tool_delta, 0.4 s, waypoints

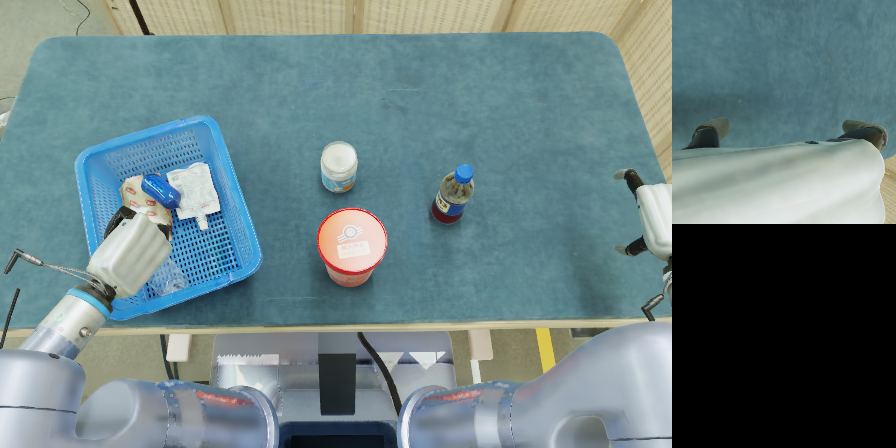R 463 667 343, -12 88 45, -6 -46 89, 104, tips -5 74 138, -12 162 141, -21 84 90, -36 87 74, -51 84 64. L -312 665 295, -42 78 47, 75 0 66, 28, tips 8 96 116, 29 121 145, 29 83 90, 42 89 75, 56 85 62. Camera 841, 1 90 43, 100 -1 0

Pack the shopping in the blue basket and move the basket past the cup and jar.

L495500495500505500472t500500500
